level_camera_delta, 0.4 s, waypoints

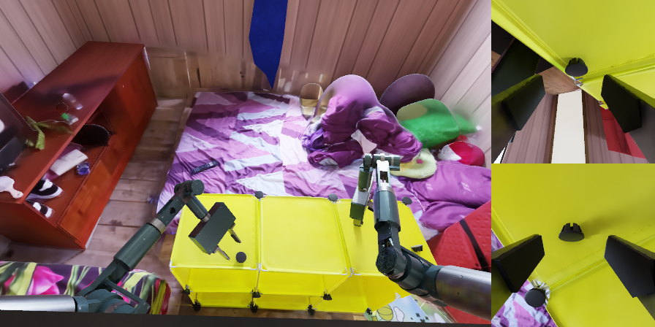R 454 812 445, 23 96 -14, -51 0 -86, 64. L -37 820 316, 53 78 -33, 53 0 85, 63. Base. Camera 878, 1 75 66, 100 -2 0

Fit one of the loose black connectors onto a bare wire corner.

R500503500500499500498 L501505500500500501499 B500500500
